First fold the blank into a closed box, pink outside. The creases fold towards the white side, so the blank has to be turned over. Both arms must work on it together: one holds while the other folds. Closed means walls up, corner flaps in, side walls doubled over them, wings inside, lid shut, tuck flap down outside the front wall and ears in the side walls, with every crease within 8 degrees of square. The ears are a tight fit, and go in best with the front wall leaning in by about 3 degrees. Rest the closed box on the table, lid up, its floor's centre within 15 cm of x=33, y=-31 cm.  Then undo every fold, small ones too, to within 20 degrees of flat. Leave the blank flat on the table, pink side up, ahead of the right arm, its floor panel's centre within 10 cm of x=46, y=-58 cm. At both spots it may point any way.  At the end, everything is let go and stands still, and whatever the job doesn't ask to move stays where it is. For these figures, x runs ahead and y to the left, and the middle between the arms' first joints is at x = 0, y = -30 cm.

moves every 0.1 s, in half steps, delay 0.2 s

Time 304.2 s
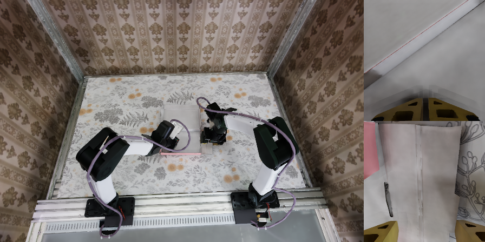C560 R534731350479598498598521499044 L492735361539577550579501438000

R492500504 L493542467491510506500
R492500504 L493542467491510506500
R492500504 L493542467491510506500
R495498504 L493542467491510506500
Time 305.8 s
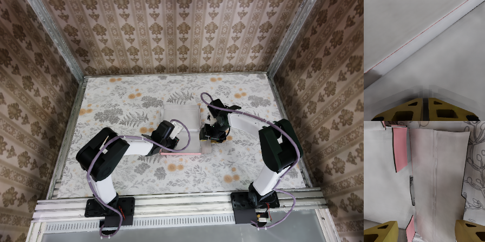C560 R530725351467594499594533497044 L492735361539577550579501438000

R537522491501498486500 L493542467491510506500
R539522492499498484500 L493542467491510506500
R534518495501498486500 L493542467491510506500
R528514496501498486500 L493542467491510506500
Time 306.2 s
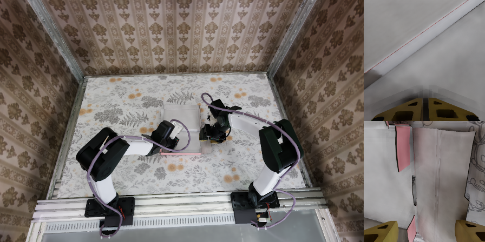C560 R531726351466594498594534498044 L492735361539577550579501438000

R521510496501500488500 L493542467491510506500
R514504498502500491500 L493542467491510506500
R507502500 L493542467491510506500
L493542467491510506500
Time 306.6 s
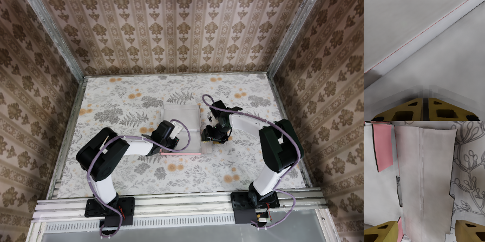C560 R534728350471596499596529499044 L492735361539577550579501438000

L493542467491510506500
L493542467491510506500
L493542467491510506500
L493542467491510506500
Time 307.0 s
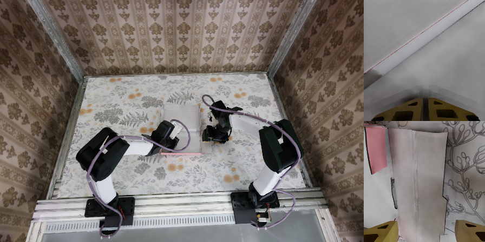C560 R535728351472596500596528499044 L492735361539577550579501438000

L493542467491510506500
L493542467491510506500
R500502497499500512500 L493542467491510506500
R501504498499500522500 L493542467491510506500
R501506498500500530500 L493542467491510506500
R494504505502498537500 L493542467491510506500
R483502510505496544500 L493542467491510506500
R476500512507496548500 L493542467491510506500
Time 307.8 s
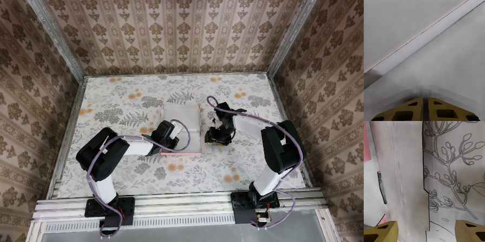C560 R538730348466594497594534495044 L492735361539577550579501438000

R473498512507496550500 L493542467491510506500
R472496514509494552500 L493542467491510506500
R472492514509494542500 L493542467491510506500
R473492512507494530500 L493542467491510506500
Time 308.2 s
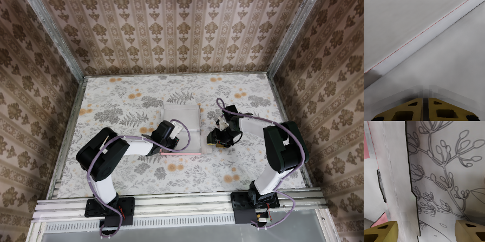C560 R538732348449586498586551494044 L492735361539577550579501438000

R468494509506494519500 L493542467491510506500
R465498506502494514500 L493542467491510506500
R462502504502496511500 L493542467491510506500
R459502504500496510500 L493542467491510506500
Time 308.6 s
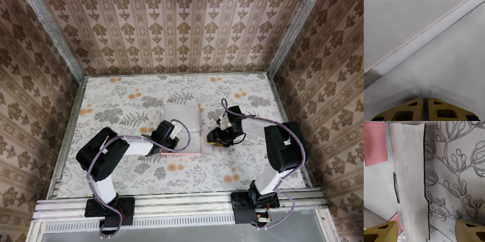C560 R537731350442582501581558497044 L492735361539577550579501438000

R455504503497498510500 L493542467491510506500
R458506503497500510500 L493542467491510506500
R458506506497502508500 L493542467491510506500
R460506507495502506500 L493542467491510506500
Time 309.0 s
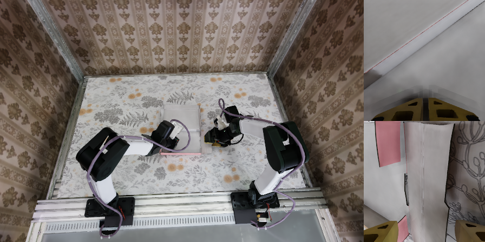C560 R533730350441581500581559500044 L492735361539577550579501438000

R461506505495502504500 L493542467491510506500
R464508508 L493542467491510506500
R468506513 L493542467491510506500
R471504518500502497500 L493542467491510506500
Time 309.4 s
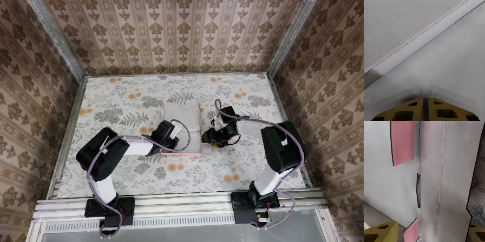C560 R529730348441581499581559499044 L492735361539577550579501438000

R472504521500502490500 L493542467491510506500
R470502520500502483500 L493542467491510506500
R472506514498504479500 L493542467491510506500
R482510507495504484500 L493542467491510506500
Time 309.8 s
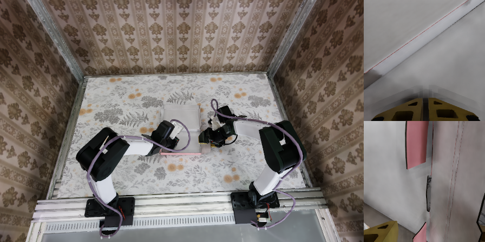C560 R526730349443582500582557500044 L492735361539577550579501438000

R492514504493506490500 L493542467491510506500
R496516505492506494500 L493542467491510506500
R494514505492504497500 L493542467491510506500
R492512507494504498500 L493542467491510506500
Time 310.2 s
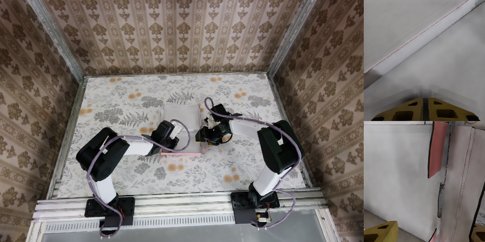C560 R524729350449586502586551501044 L492735361539577550579501438000

R491512506496502499500 L493542467491510506500
R492508504 L493542467491510506500
R493504502 L493542467491510506500
R495500504 L493542467491510506500
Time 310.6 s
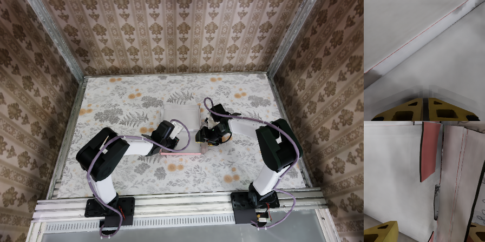C560 R524731350450587500587550498044 L492735361539577550579501438000

R496498502 L493542467491510506500
L493542467491510506500
L493542467491510506500
L493542467491510506500
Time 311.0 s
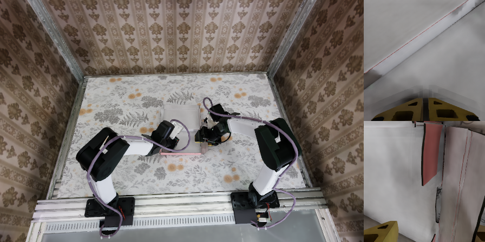C560 R524730350450587500587550498044 L492735361539577550579501438000

R496502502500500487500 L493542467491510506500
R492502501500500477500 L493542467491510506500
R490504500498500466500 L493542467491510506500
R495506496499502462500 L493542467491510506500
R501508496498504456500 L493542467491510506500
R502508497498504453500 L493542467491510506500
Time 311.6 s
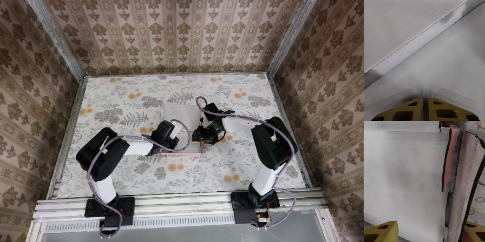C560 R521731351462592499592538500044 L492735361539577550579501438000

R502508497499504452500 L493542467491510506500
R504506495499504452500 L493542467491510506500
R505504496500504467500 L493542467491510506500
R505500496499504482500 L493542467491510506500
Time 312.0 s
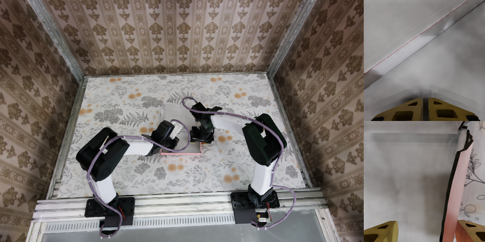C560 R520732351482598499598518500044 L492735361539577550579501438000

R505498496499504494500 L491542466491510506500
L493542467491510506500
L493542467491510506500
L493542467490510507500
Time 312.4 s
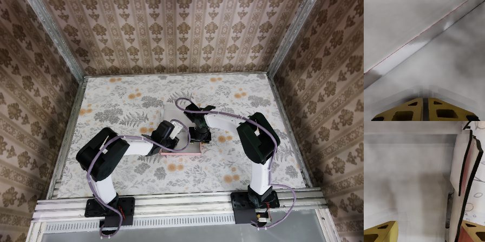C560 R520732351492600499600508499044 L492735361539577550579501438000

L493542467490510507500
L493542467491510506500
L493542467491510506500
L491542466490510507500
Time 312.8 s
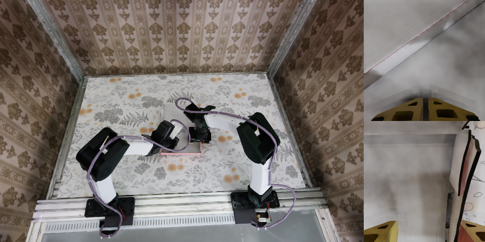C560 R519732351492600499600508498044 L492735361539577550579501438000

L493542467491510506500
L493542467491510506500
R506490499499500492500 L493542467490510507500
R508482499500500483500 L493542467491510506500
R511476498499500484500 L493542467491510506500
R514478498500500487500 L493542467490510507500
R515478496498500493500 L491542466490510507500
R518476496498500493500 L493542467490510507500
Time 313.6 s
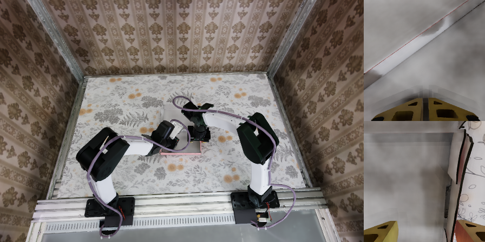C560 R519728351497600500600503499044 L492735361539577551578501438000

R518480496499500494492 L493542467490510507500
R517486498501500496492 L493540467490510507500
R516490499501500496495 L491542466490510507500
R512490501 L491542466488510506500
